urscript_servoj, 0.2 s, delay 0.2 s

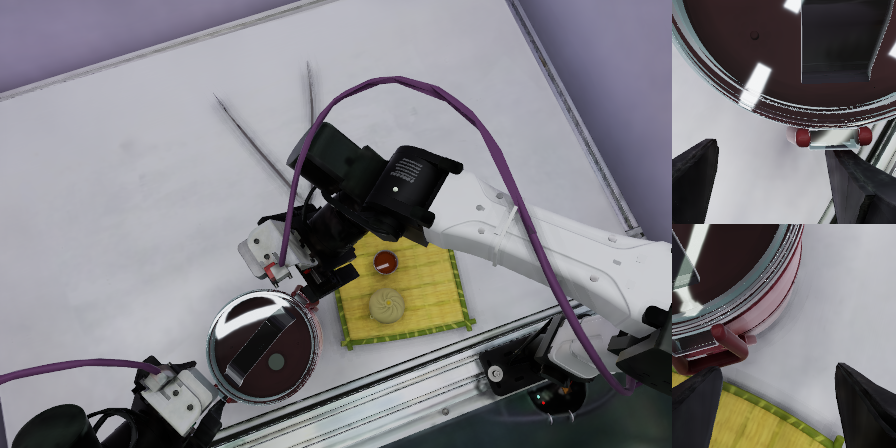R joints 39 99 80 -44 -45 -55, 244 21 165, -21 75 -62, 96 26 -1, 61. L joints -16 32 35 -51 33 33, 144 185 155, 38 -67 -63, -87 -49 -1, 60. Camera 156 -4 755, 22 -8 -97, -34 -94 0
servoj([0.6748, 1.7328, 1.4031, -0.7690, -0.7925, -0.9647]) # right
rq_move(64) # right
servoj([-0.2707, 0.5672, 0.6174, -0.8884, 0.5795, 0.5754]) # left
rq_move(67) # left

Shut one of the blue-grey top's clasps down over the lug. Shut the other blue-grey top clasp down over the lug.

servoj([0.6859, 1.7533, 1.4029, -0.7635, -0.7977, -0.9731]) # right
rq_move(67) # right
servoj([-0.2667, 0.5788, 0.6151, -0.8640, 0.5892, 0.5591]) # left
rq_move(66) # left
